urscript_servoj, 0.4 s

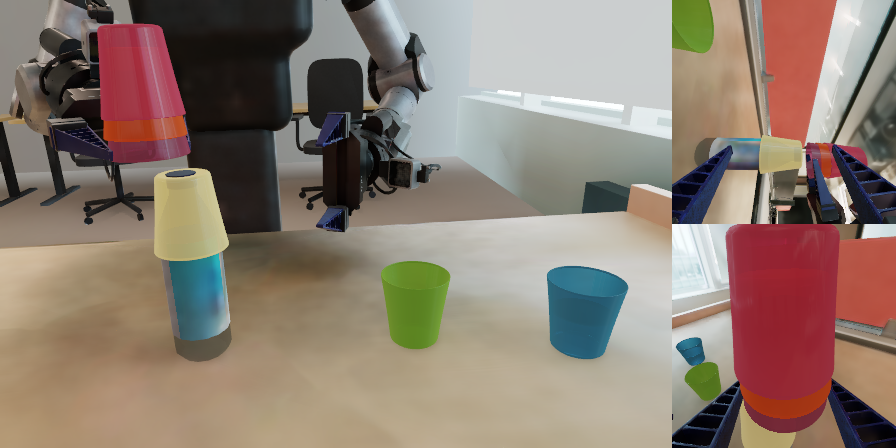R joints -9 -26 22 -119 -29 28 -95, 468 -38 241, 80 58 -14, 59 -81 0, 77. L joints 15 31 -27 -108 38 -20 19, 383 143 170, 95 -32 1, 1 4 100, 102. Camera 965 109 311, -95 8 -31, 10 99 -3
servoj([-0.1610, -0.4483, 0.3761, -2.0776, -0.5108, 0.4804, -1.6623]) # right
rq_move(66) # right
servoj([0.2690, 0.5435, -0.4700, -1.8812, 0.6630, -0.3550, 0.3296]) # left
rq_move(2) # left

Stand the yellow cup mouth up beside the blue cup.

servoj([-0.1363, -0.4670, 0.3471, -2.0977, -0.5218, 0.4759, -1.6526]) # right
rq_move(133) # right
servoj([0.2037, 0.5912, -0.5465, -1.8409, 0.7270, -0.4255, 0.1972]) # left
rq_move(0) # left
